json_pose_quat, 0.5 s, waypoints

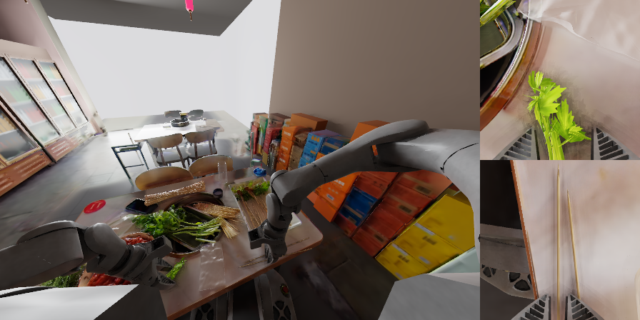R 150 -105 17, 0 0 -100, 98 18 0, 14. L 98 284 22, 15 -23 -96, -84 -55 0, 49. Base. Camera -120 26 664, 86 -3 -51, -3 -100 0
{"right": {"position": [0.150, -0.105, 0.017], "rotation": [0.001, 0.640, 0.769, 0.001], "gripper": 0.014}, "left": {"position": [0.098, 0.284, 0.022], "rotation": [0.066, 0.872, -0.470, 0.122], "gripper": 0.049}, "base": [0.000, 0.000, 0.000]}

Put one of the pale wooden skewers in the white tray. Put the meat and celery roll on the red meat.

{"right": {"position": [0.150, -0.105, 0.015], "rotation": [0.001, 0.640, 0.768, 0.000], "gripper": 0.015}, "left": {"gripper": 0.050}, "base": [0.000, 0.000, 0.001]}
